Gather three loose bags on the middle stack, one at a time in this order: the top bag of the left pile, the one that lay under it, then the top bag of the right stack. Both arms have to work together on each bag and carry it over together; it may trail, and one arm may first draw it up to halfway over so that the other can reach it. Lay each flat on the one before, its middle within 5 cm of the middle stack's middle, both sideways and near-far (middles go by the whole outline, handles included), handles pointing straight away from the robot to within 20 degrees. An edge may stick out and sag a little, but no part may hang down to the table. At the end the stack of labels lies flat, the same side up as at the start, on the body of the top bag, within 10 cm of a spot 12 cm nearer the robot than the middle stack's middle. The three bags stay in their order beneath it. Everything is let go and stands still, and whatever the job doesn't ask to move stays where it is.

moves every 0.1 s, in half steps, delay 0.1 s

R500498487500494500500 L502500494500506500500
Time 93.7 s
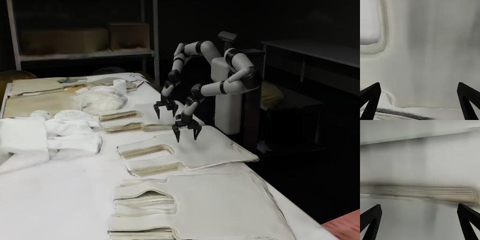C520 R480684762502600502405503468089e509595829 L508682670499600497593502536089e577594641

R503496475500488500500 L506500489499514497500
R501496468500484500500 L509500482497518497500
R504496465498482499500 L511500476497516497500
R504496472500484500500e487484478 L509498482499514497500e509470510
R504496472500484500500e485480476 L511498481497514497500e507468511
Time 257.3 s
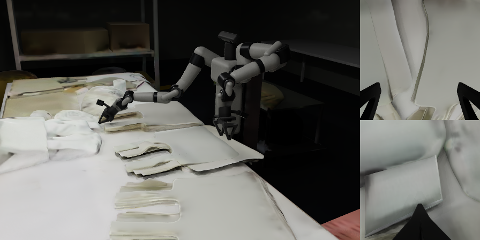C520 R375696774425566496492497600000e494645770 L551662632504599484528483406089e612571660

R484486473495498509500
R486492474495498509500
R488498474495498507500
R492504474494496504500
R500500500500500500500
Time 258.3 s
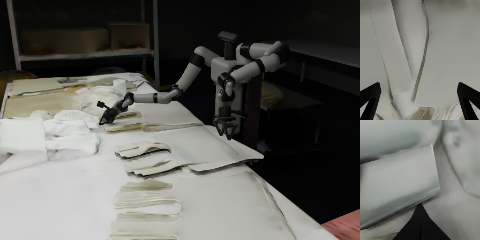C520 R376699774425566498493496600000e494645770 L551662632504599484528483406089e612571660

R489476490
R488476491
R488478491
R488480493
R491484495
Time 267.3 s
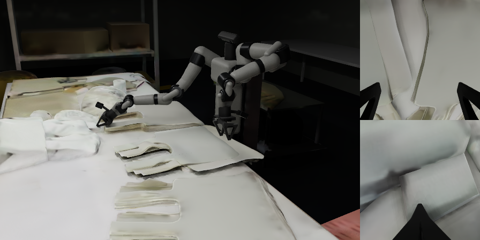C520 R375696761421562497496500600000e495644763 L551662632504599484528483406089e612571660

R515512476499500496500
R514512478
R514512479500502494500
R514512479
R514510478
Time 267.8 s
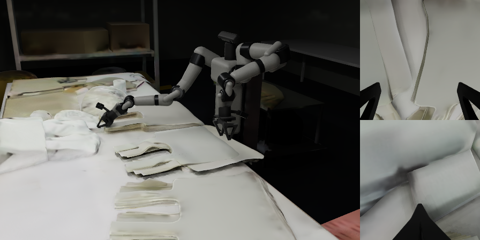C520 R377697758422562498498501600000e496645761 L551662632504599484528483406089e612571660

R511508483
R509512488
R507508492
R505508493
R506496494
R506484496
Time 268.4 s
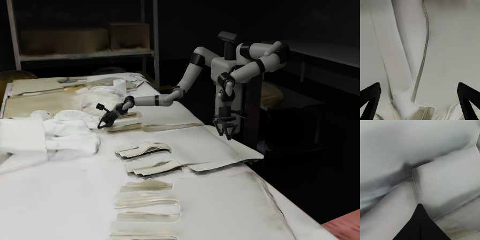C520 R378697756423564498498501600000e497645760 L551662632504599484528483406089e612571660

R504472495
R505474493
R505480491
R505480491
R505488491
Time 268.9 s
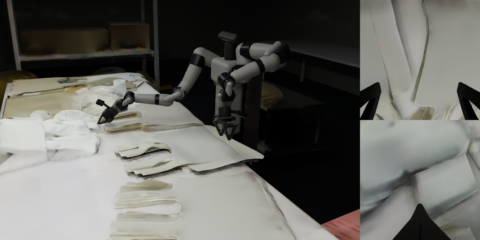C520 R378690757423564499499500600000e498647759 L551662632504599484528483406089e612571660

R503498491
R503508491
R505508491
R505508491
R503506492
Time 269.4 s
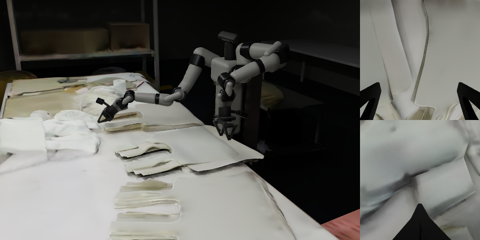C520 R378689757423563499498500600000e498647759 L551662632504599484528483406089e612571660

R503504492
R501500496
hold
hold
hold
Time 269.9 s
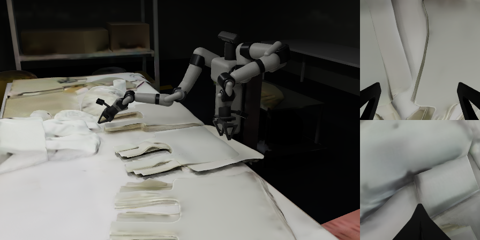C520 R379690756423564498497500600000e498647759 L551662632504599484528483406089e612571660

hold
R495500507501498503500
R489500513501496504500
R486500521500494506500
R483500528499494508500
R483498530501494509500
R484500526501494509500
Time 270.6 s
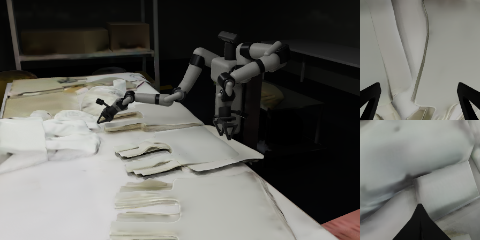C520 R377690758422562494492501600000e498648761 L551662632504599484528483406089e612571660

R486502522499494508500
R486502522499492508500
R485500524499494508500
R484500526499494508500
R486500522499494508500
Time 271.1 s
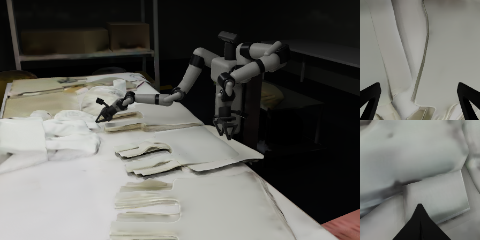C520 R374690762419557488486500599000e497648766 L551662632504599484528483406089e612571660

R485498524499494508500
R486500522500496506500
R488502521
R488500515499498504500
R490500511
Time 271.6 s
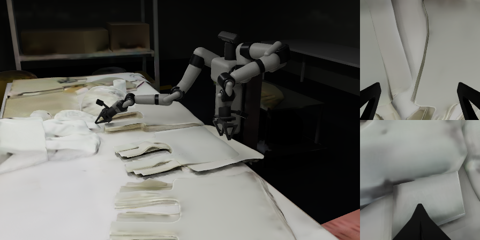C520 R372693765418555485482500598000e496648769 L551662632504599484528483406089e612571660

R492504510
R495506509
R495506509
R493506512
R493506512
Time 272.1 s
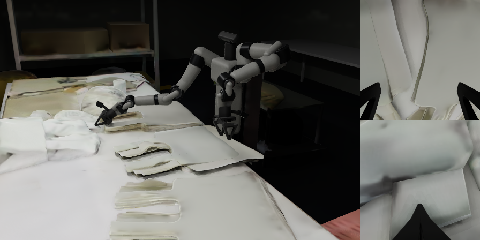C520 R371696764418554483480501598000e495646770 L551662632504599484528483406089e612571660

R495510513
R495506513
R499508515
R501512515
R501516515
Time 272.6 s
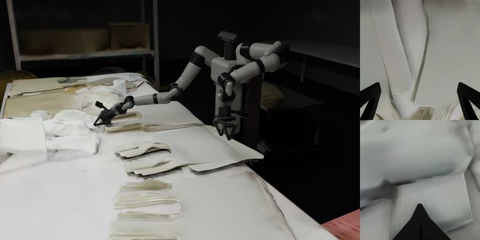C520 R370696764417553482479501598000e493643771 L551662632504599484528483406089e612571660

R505516515
R509514516501506496500
R512516513501506492500
R511514510501506492500
R513514511502506494500
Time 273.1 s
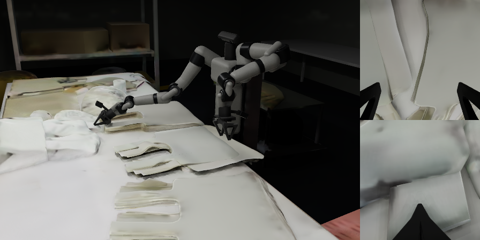C520 R370696765417553483481501598000e493643771 L551662632504599484528483406089e612571660

R513514511502504494500
R514516507503504492500
R512514509503504492500
R513514505503504492500
R513514505503504492500
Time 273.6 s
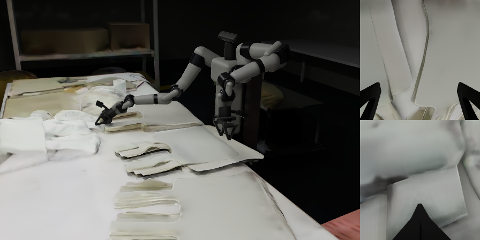C520 R372696767419556486483500599000e494645770 L551662632504599484528483406089e612571660

R513514505501504492500
R511514504500504494500
R512514502502504494500
R514514503503504492500
R511514504502502494500
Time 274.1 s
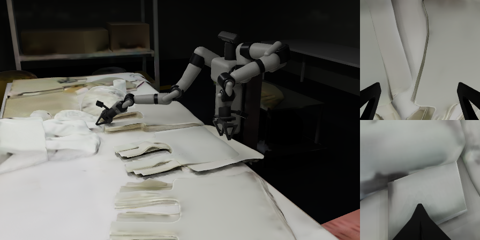C520 R373696766420559487485500599000e495646770 L551662632504599484528483406089e612571660

R508514503
R507514505
R507514505
R507514505
R507514505
R505512504
R505512504
R505512504
R506510502
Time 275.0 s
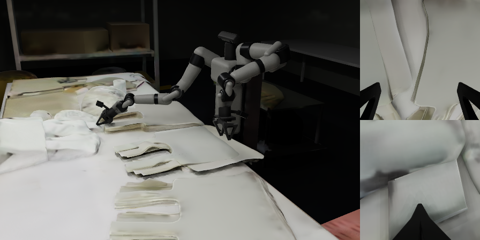C520 R373696766421560488485500599000e495646769 L551662632504599484528483406089e612571660

R506512502
R506512502
R504510501
R504510501
R504510499
R504510499
R504510499
R507510498499502496500
R510510497
R510510495500504494500
R511510493500504494500
R512510491498502493500
R512510490498502493500
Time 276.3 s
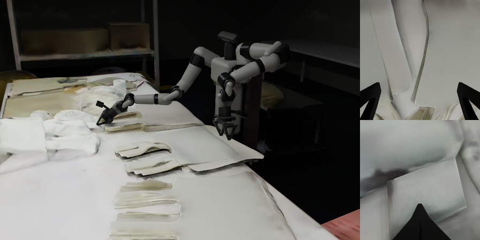C520 R374696766421561491487499599000e496647768 L551662632504599484528483406089e612571660

R512510490498502493500
R511510487498502493500
R510510484498502495500
R511510483498502495500
R512510479496500494500
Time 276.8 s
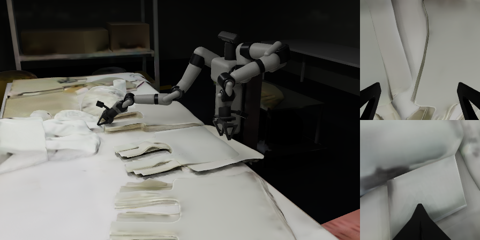C520 R375696766422562494490498599000e496647767 L551662632504599484528483406089e612571660

R512510479496500492500
R512510479496500494500
R511510476496500494500
R511510476496500494500
R511510474496500494500
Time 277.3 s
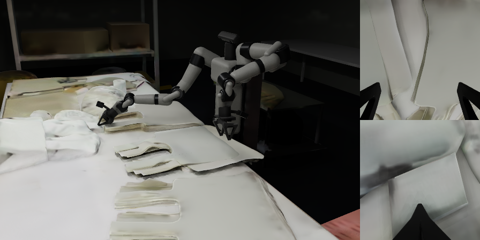C520 R376696764423564495492498600000e496647766 L551662632504599484528483406089e612571660

R511510474496500494500
R512510472496500494500
R511510474496500494500
R511510474496498494500
R511510474496498494500
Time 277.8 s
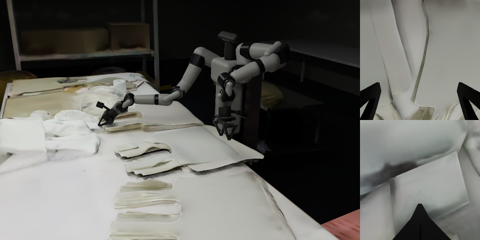C520 R377696763424565497494497600000e496646764 L551662632504599484528483406089e612571660

R511510474494500494500
R511510474496500494500
R512508472496500494500
R511510476496498494500
R509510480494498494500
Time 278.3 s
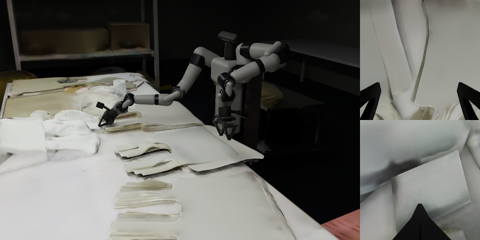C520 R378696761425566498495497600000e497646763 L551662632504599484528483406089e612571660

R508510484496498494500
R507510481495498496500
R506510483495498496500
R506508483495498496500
R506508483495498496500
R506510483495498496500
R506510483495498496500
R506508483495498496500
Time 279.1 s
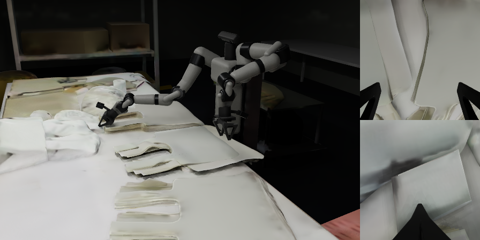C520 R378696760425566499495497600000e496646762 L551662632504599484528483406089e612571660

R506508483495496496500
R506508483495496496500
R506510483495498496500
R505510485495498496500
R506508483495496496500
R506508483495496496500
R505510485495498496500
R507510488494498498500
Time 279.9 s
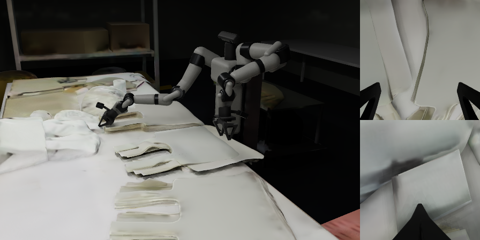C520 R378696760425567498495497600000e496646762 L551662632504599484528483406089e612571660

R505508485494498498500
R507510486
R505508487
R505508487
R507508481
R507508479
R508508477496500494500
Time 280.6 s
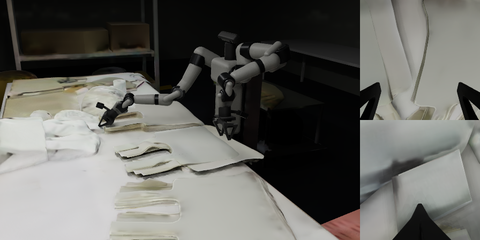C520 R378696760425566498495498600000e496646762 L551662632504599484528483406089e612571660

R511510476496500494500
R510508472496500494500
R511508474496500494500
R510508478
R507508479
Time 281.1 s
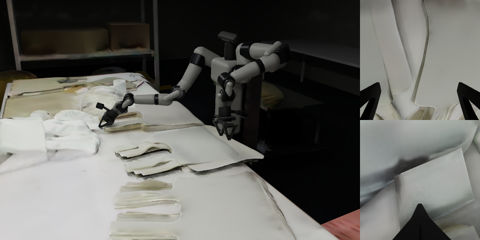C520 R379696758426568499496498600000e496645761 L551662632504599484528483406089e612571660

R508508477
R508508477
R510508478
R510508478497500497500
R509508482
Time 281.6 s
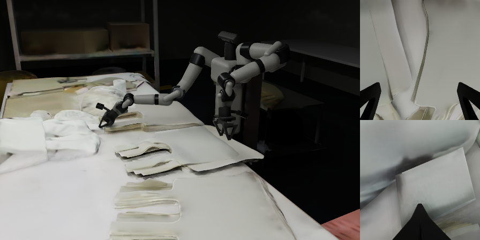C520 R380697756427568499497498600000e497645760 L551662632504599484528483406089e612571660

R509508480
R509508480498500495500
R509508482498500495500e499490485
R507508479496500494500
R507508475495498496500
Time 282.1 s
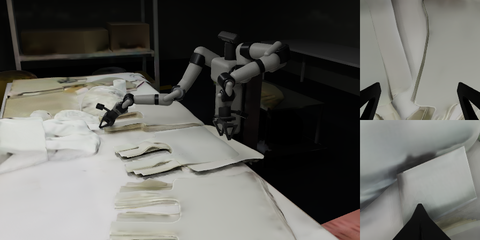C520 R380697755428569501498497600000e497644758 L551662632504599484528483406089e612571660

R506506479
R507508481
R506508483
R506508483
R505508485
R505508485
R505508485
R505508485
R505508485
R505508485
R505508485
R505508485
R505508485
R505508485
R507496488
R509486488
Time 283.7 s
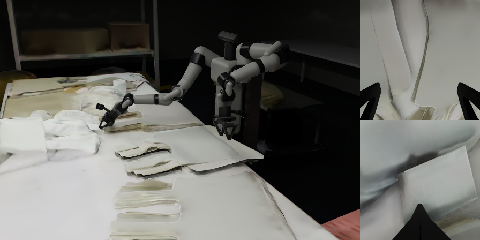C520 R381697754428569500499498600000e497644757 L551662632504599484528483406089e612571660

R506478494
R498466499
R492456504
R490448505
R492450497497510509514
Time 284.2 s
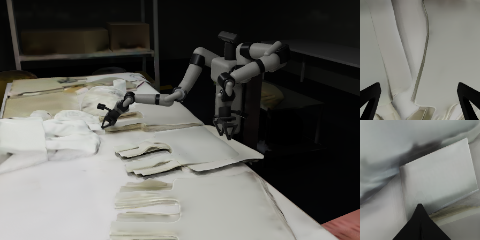C520 R384696753432573498498500600000e499646756 L551662632504599484528483406089e612571660

R499460491493520512512
R498470489494518511511
R496472492494516511514
R494464498495520513514
R496464494493518514509
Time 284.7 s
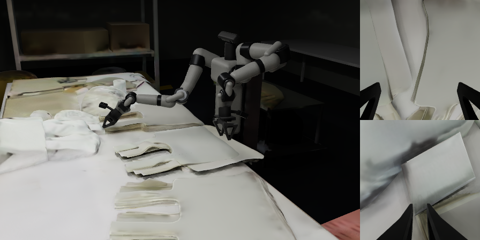C520 R387694752430571505510503599020e502646750 L551662632504599484528483406089e612571660

R495468490493516512513
R496470501493518512512e509484469
R494472500493516512507e509482469
R492470497496512511500
R491468501498512510511
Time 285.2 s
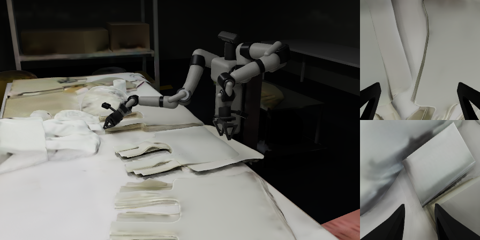C520 R390694749428569509521509597035e505645743 L551662632504599484528483406089e612571660

R491470507498514510511
R493472508498514510507
R494474504497514509500
R493476502496514511500
R492474505496514511510
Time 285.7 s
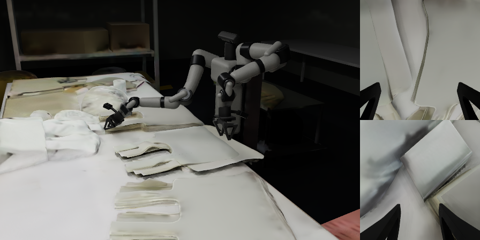C520 R392695748428568515530511595045e507644740 L551662632504599484528483406089e612571660

R492476504497512509510
R494476504497512509507
R494476504497514509500
R496480505495514509500
R494480506497510508500
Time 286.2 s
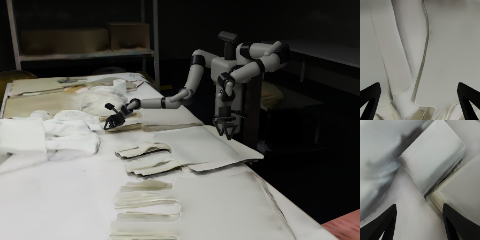C520 R393695747427566519537515592054e508643738 L551662632504599484528483406089e612571660

R492480505498504506500
R487474508500504506500
R486470510502504507500
R485472512502504507500
R487472512502504507500
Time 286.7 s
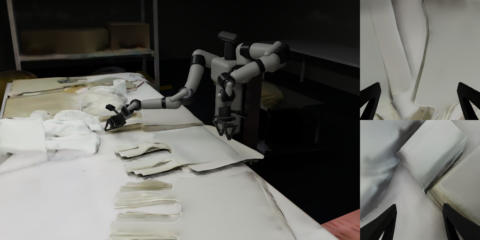C520 R394696746428567519539517591054e508642737 L551662632504599484528483406089e612571660

R488474510502502507500
R492482505
R496492501
R496496499
R498496499
